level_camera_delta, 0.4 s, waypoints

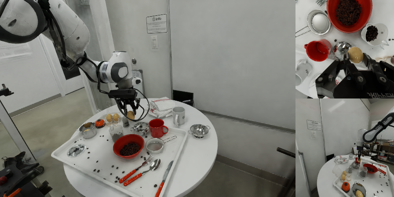R -150 447 740, -1 100 -2, -98 0 20, 40. Camera 610, -5 44 90, 99 11 0

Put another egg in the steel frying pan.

R599509399502512499460
